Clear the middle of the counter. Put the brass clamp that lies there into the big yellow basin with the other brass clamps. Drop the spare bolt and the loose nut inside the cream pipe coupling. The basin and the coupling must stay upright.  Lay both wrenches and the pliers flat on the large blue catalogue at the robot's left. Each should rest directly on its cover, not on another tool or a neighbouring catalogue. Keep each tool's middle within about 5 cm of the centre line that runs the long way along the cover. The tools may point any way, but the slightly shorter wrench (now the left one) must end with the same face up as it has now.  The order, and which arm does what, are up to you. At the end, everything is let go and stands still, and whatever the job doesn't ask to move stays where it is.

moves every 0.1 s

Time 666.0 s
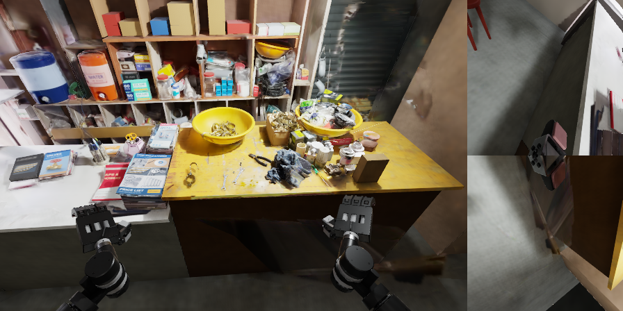C539 R612700375479562575597507522117e618654256 L373699367517562576599491486122e378654250 E500539

L500494500500500500460 B500500502
L500488500500500500460
L500493500500500500496
L500499500500500500495
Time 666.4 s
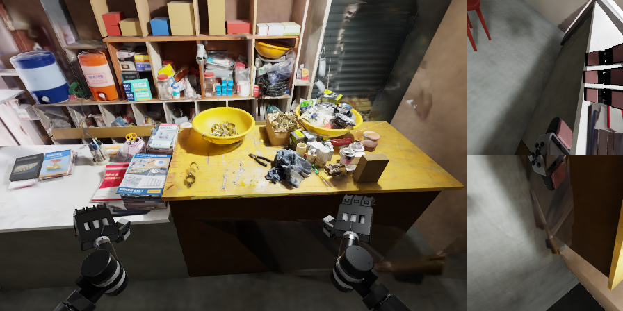C539 R612699375479562575597507522117e618654256 L373696367517563576599491486076e378654250 E500539

hold
hold
hold
hold
R495499498500499501500e498501497
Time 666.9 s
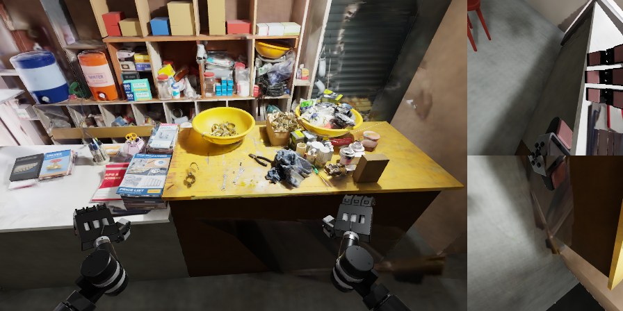C539 R612699375478562575597507522117e618655254 L373696367517563576599491486077e378654250 E500539

R483493491499498502500e492504487
R474484481498497503500e485506476
R473473474498496504500e481506465
R483463471500497504500e478505459
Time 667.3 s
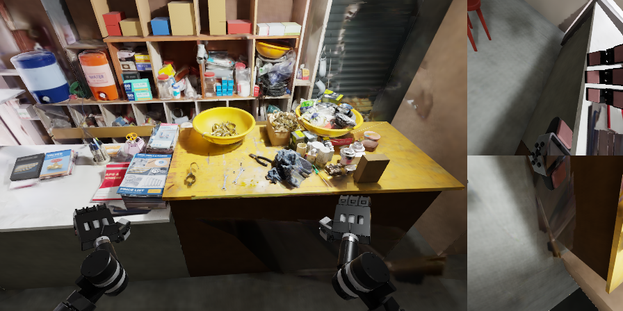C539 R603689366473563572596511527117e612656243 L373696367517563576599491486077e378654250 E500539

R499458468501500502500e476502456
R514454467502503500500e477499458
R525458468502505498500e480497463
R527467473501504497500e485497471
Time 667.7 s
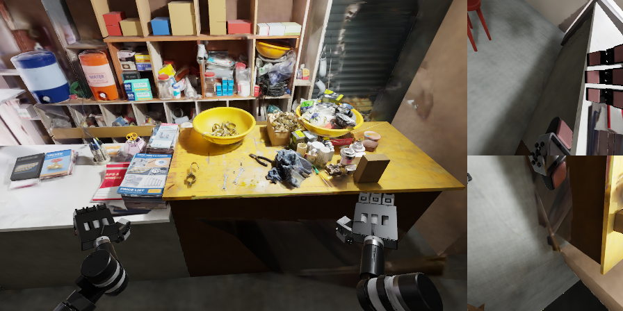C539 R610670353477562575597508523117e604656227 L373696367517563576599491486077e378654250 E500539

R518481483501503498500e491497482
R506493493e497499494
hold
hold
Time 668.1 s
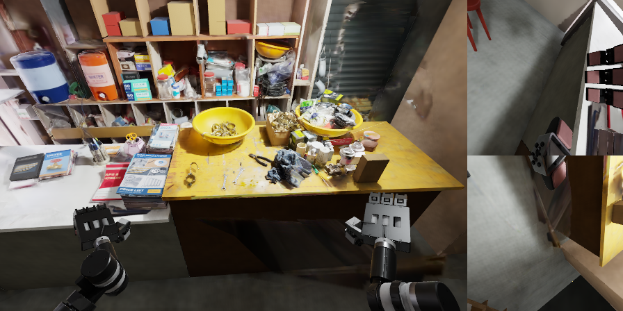C539 R614667350479562576598506521117e602656223 L373696367517563576599491486077e378654249 E500539

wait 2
L496498495500498500500e500501497
L485492480500493502500e499503489
L471485461499487504500e499505480
L460480443499482504500e499506471
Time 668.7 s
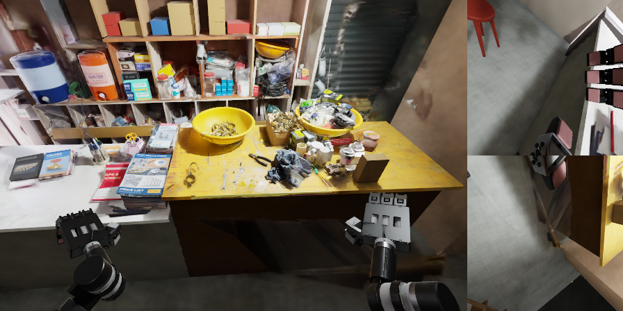C539 R614667350479562576597506521117e602656223 L364691354502564577600495501077e378655244 E500539

L453476425498477503500e498505465
L450475410496474503500e499504462
L453476401496472501500e499502460
L460479397495471499500e499501462
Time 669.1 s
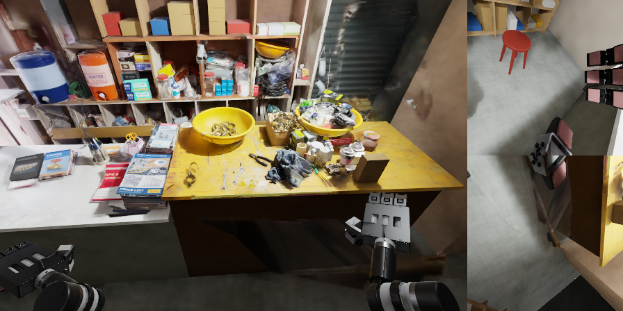C539 R614667350479562576597506521117e602656223 L344680313470568566591500542077e377657227 E500539

L469481400495473498500e498499464
L480485414496478497500e498498468
L488490434497483498500e499498476
L494494462499490499500e499499486
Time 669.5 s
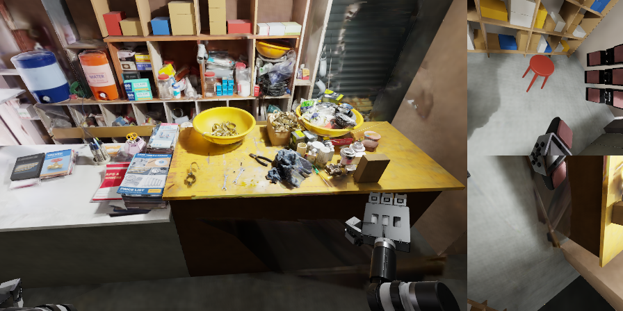C539 R613667350479562576597506521117e602656223 L337674279454573551574500567077e377656216 E500539

L498498487500497499500e499500495
L500500498
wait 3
B504498497
B509497493
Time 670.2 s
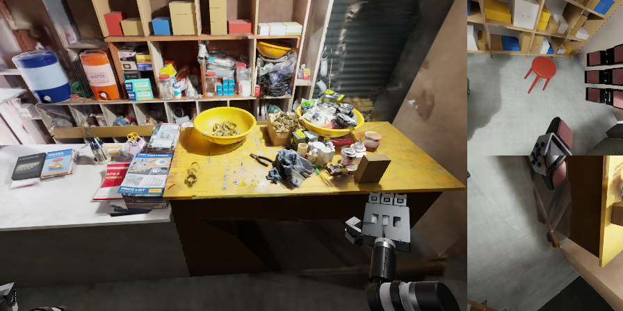C539 R614667350480562576598506521117e602656223 L337674277454573550573500568077e377656215 E500539

B514495491
B517493488
B519492487
B520491487
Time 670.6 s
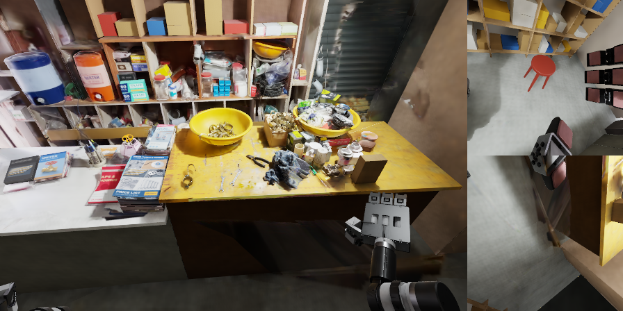C538 R614669358480562576598506521117e603657232 L338675286454573550573500568077e378657224 E500539

B520491486
B520491486
B520490486
B520490486
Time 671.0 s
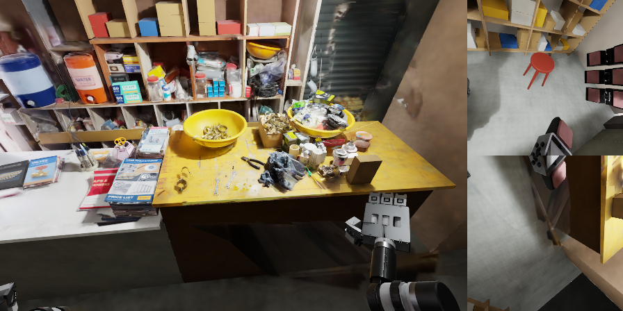C538 R616669353480562576598506520117e603658227 L339676284454573550574500567077e378658221 E500539

B520490486
B520491486
B520491485
B520491485
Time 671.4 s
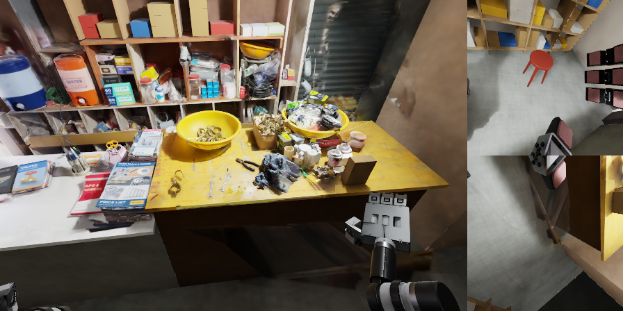C539 R617670352480562576598506521117e605659225 L340677280454573550573500568077e380659217 E500539

B519491485
B519490486
B520490486
B520490486
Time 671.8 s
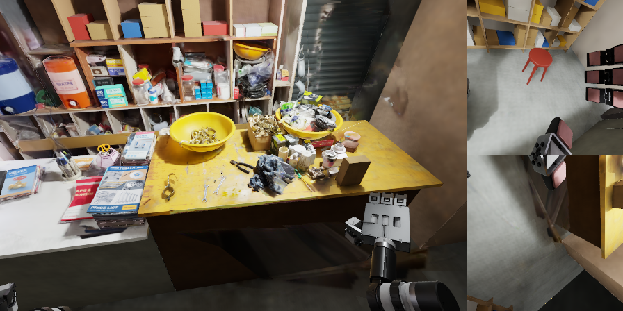C539 R610669358480562576598506521117e598658231 L334676286454573550573500568077e374658223 E500539

B520491486
B520491485
B520491485
B520491486
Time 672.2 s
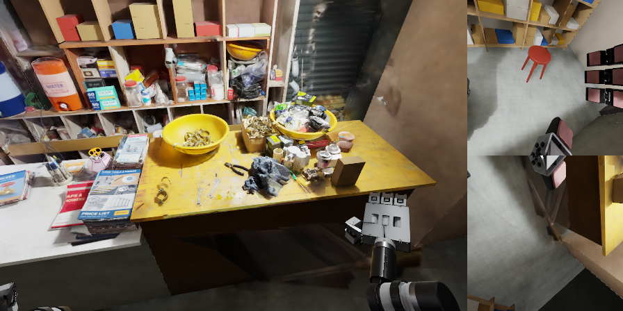C539 R616665355480562576598506521117e603654228 L338672284454573550574500568077e378654221 E500539

B520491486
B520491486
B520491486
B520491486
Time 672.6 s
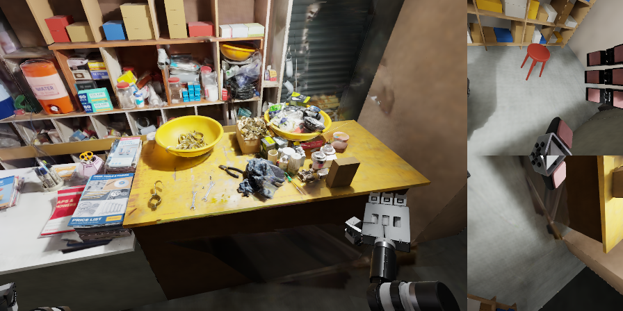C539 R615667355479562576597506522117e604656228 L339674280453573550573500569077e380656218 E500539

B520490485
B520490485
B520490486
B520491486
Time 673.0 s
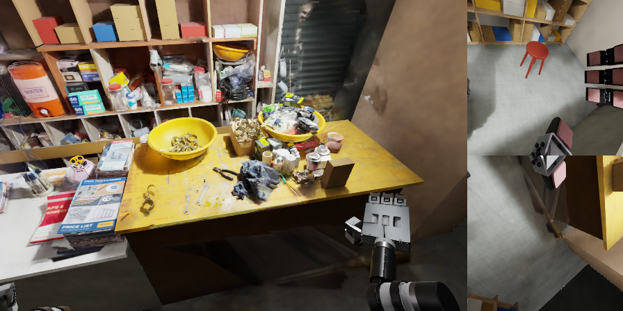C539 R615665354480562576598506521117e603654227 L338672282454573550573500568077e378654219 E500539

B520491486
B520491485
B520491485
B520491486
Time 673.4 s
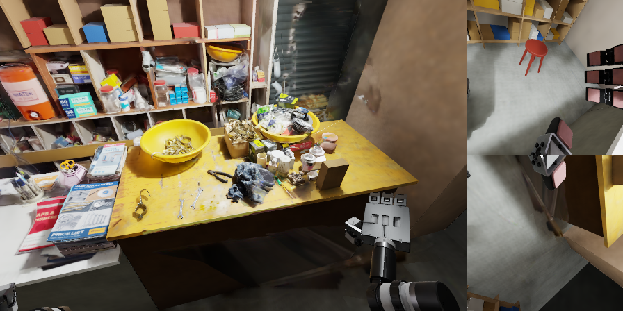C539 R621668352479562576597506522117e610657225 L345674279454573550573500568077e385657216 E500539

B520491486
B520491486
B520491486
B520491485
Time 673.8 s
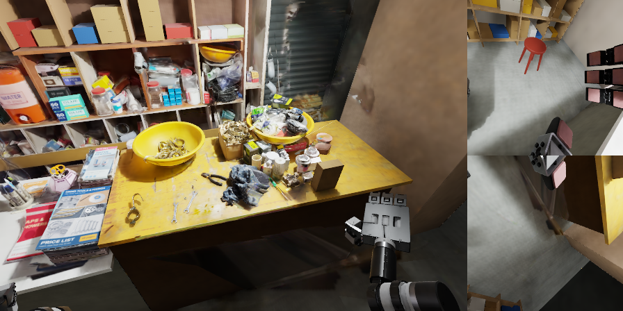C539 R615667354480562576598506521117e603656228 L338674283454573550573500568077e378656220 E500539

B520491486
B520491486
B520490486
B520490486
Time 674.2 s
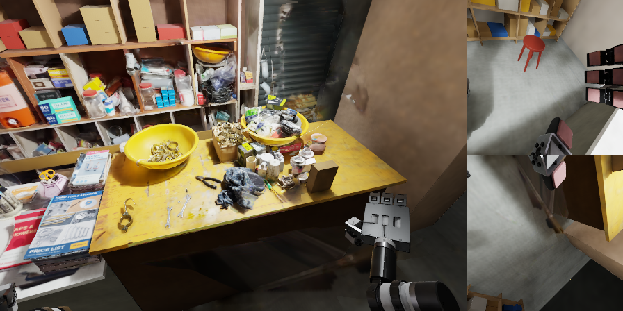C539 R616670354480562576598506521117e604659227 L339677283454573550574500568077e379659220 E500539

B521490485
B521491485
B521491485
B520491486
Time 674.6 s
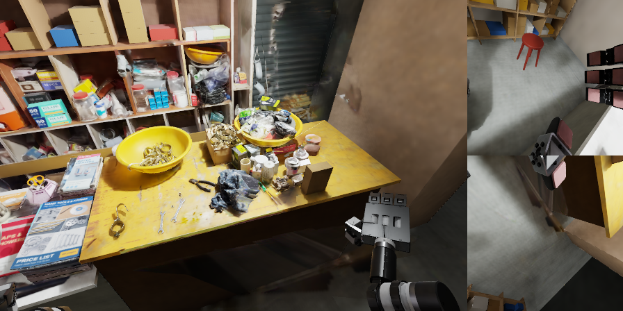C538 R613667357480562576598506521117e601656231 L336674286454573550573500568077e376656223 E500539

B520491486
B520491486
B520491486
B520491485
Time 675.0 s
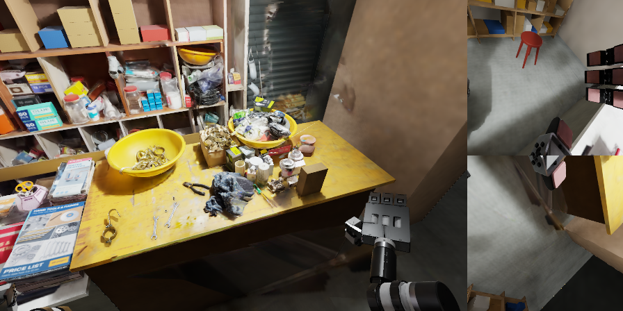C539 R619672358479562576597506522117e607661231 L342678284453573550573500568077e383661222 E500539

B520491486
B520491486
B520491486
B521491486
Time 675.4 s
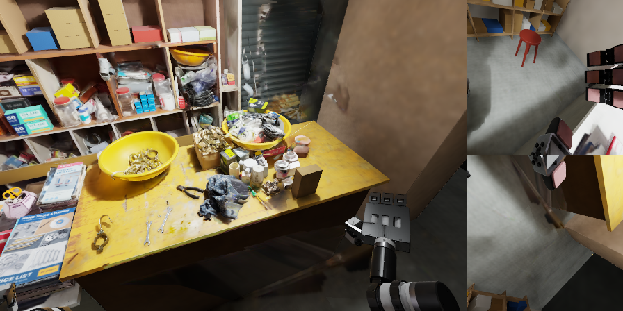C538 R616666355480562576598506521117e605655228 L340673283454573550573500568077e380655221 E500539

B521491485
B521491485
B521491486
B520491486
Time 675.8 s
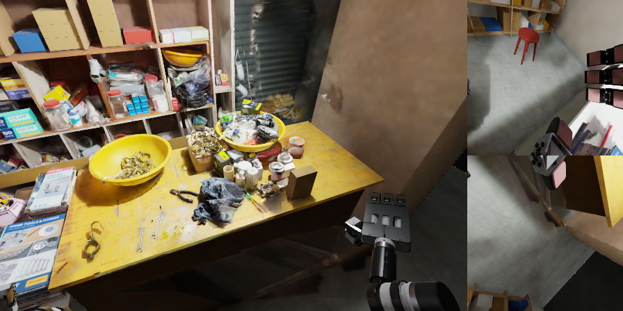C539 R615669352479562576597506521117e603658225 L338676279454573550573500568077e378658217 E500539

B520491486
B520491486
B520491485
B521491485
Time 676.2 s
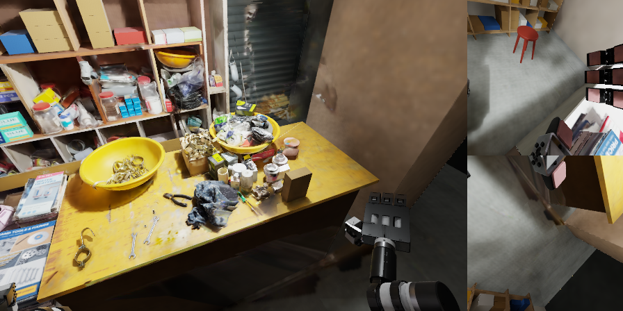C538 R612672359479562576597506522117e601661232 L335679285454573550573500568077e376661223 E500539

B521491486
B521491486
B521491486
B520491486
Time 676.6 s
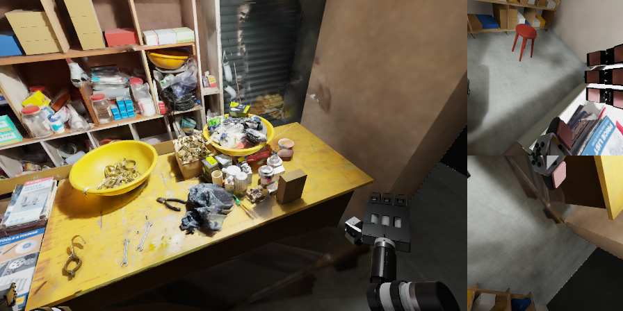C538 R612669358480562576598506521117e600658231 L335676286454573550573500568077e375658223 E500539

B520491486
B520491486
B520491486
B521491485
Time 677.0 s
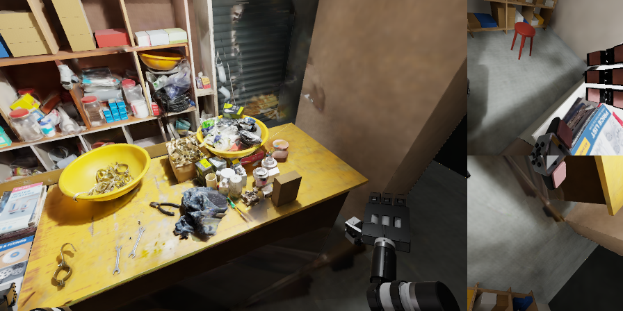C540 R615673350479562576597506521117e603662224 L338680278454573550573500568077e378662215 E500539

B521491485
B521491485
B521491485
B520491486
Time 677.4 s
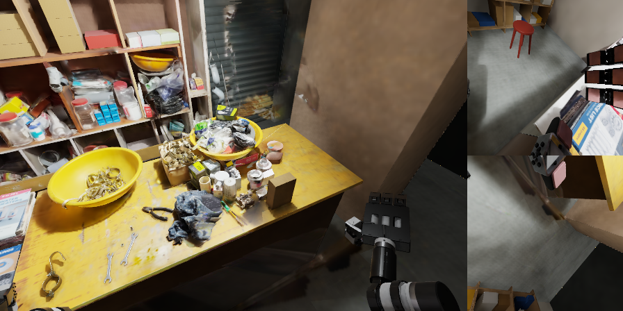C539 R612672356480562576598506520117e599661229 L334679287454573550574500567077e374661223 E500539

B520491486
B520491486
B520492486
B521492486
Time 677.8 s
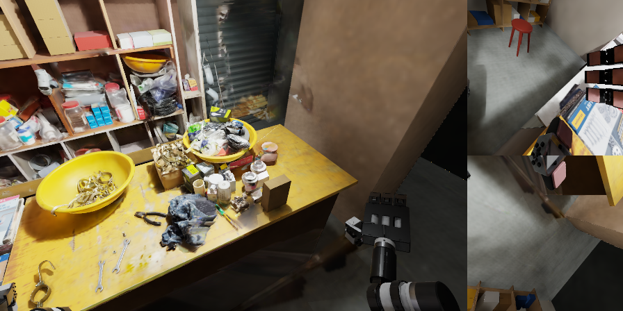C539 R617664354479562576597506522117e606653228 L341671281454573550573500568077e381653219 E500539

B521492486
B521491486
B521491486
B521491486
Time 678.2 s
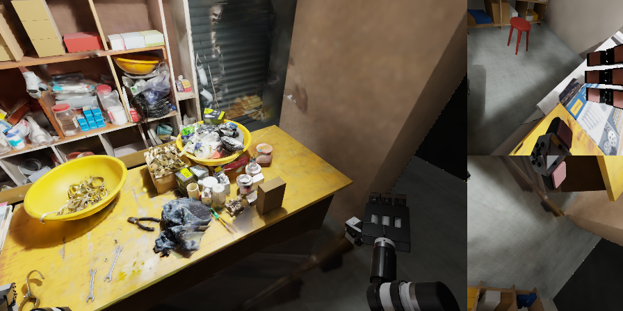C539 R616667357479562576598506521117e604655230 L340673284454573550573500568077e380655222 E500539

B521491485
B521491485
B520491485
B520491486
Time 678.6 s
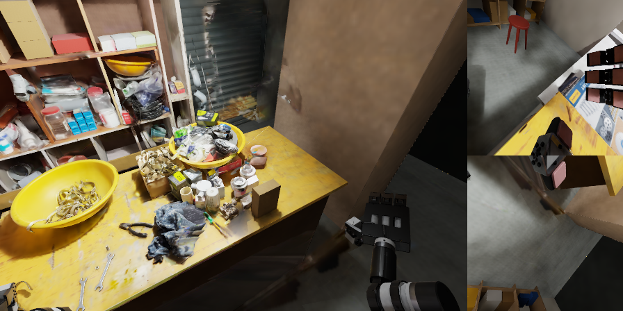C539 R610672352480562576598506521117e597661226 L333679282454573550574500567077e373661220 E500539

B520491486
B521492486
B521492486
B521492485
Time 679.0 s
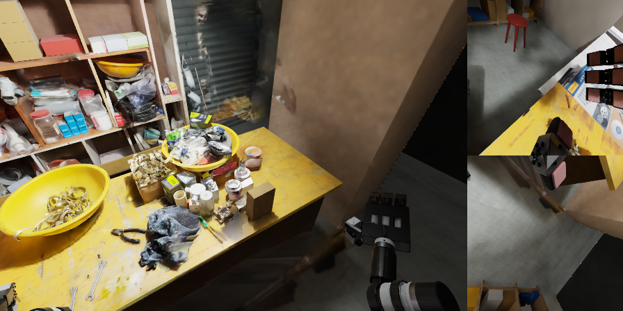C538 R616668358479562575597506523117e606657231 L340675282453573549572500569077e381657220 E500539

B521491485
B516493489
B511495492
B507497495
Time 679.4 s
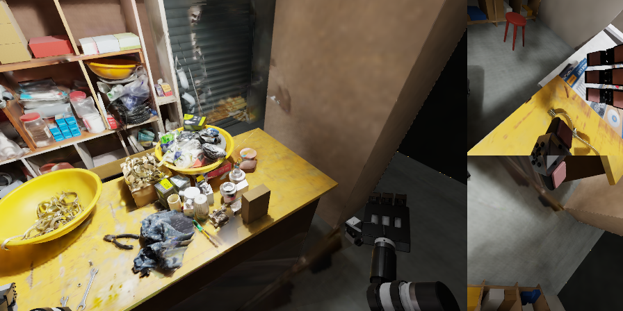C539 R616668353480562576598506521117e604657227 L339675282454573550573500568077e379657219 E500539

hold
hold
hold
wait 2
L497509504e494500504
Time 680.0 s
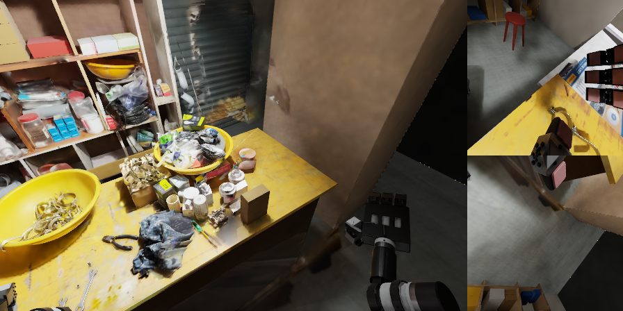C539 R616668353480562576598506521117e604657227 L339675281454573550573500568077e379657219 E500539

L488528512e480499513
L479538514499498500500e470498518
L479528507499497501500e477498516
L490510502e490499506
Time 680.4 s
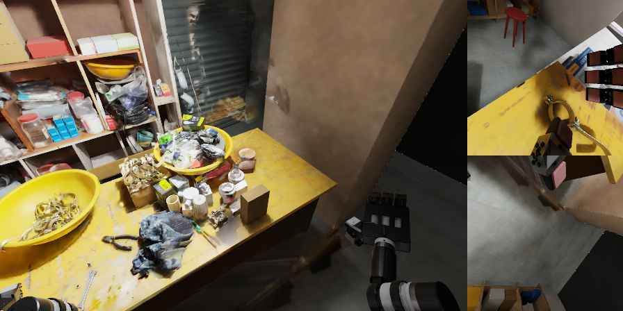C539 R616668353480562576598506521117e604657227 L332688286452573549572500570077e369656224 E500539

L498502500
hold
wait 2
L500505500
L500509500
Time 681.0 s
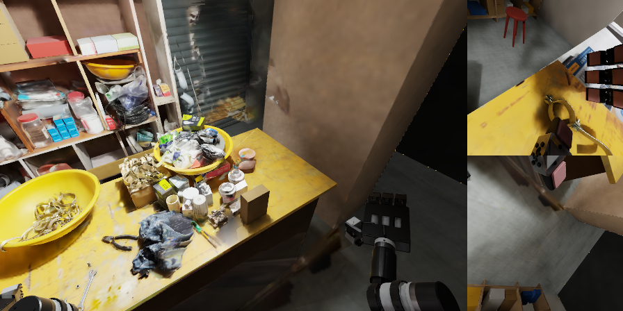C539 R616668353480562576598506521117e604657227 L332690286452573549571500570077e369656224 E500539

L499509499
L499508499
L500504499
L500504499
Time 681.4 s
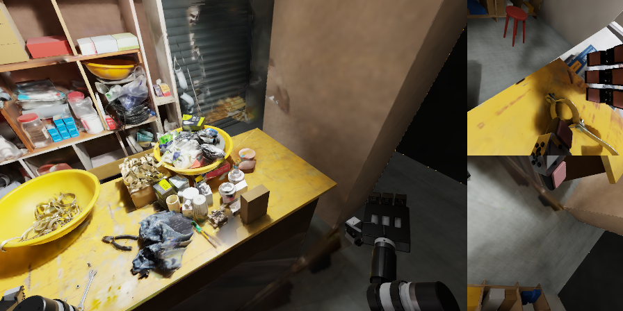C539 R616668353480562576598506521117e604657227 L331692286452573549571500570077e369656224 E500539

L500506500
L500506500
L500506500
L501505500
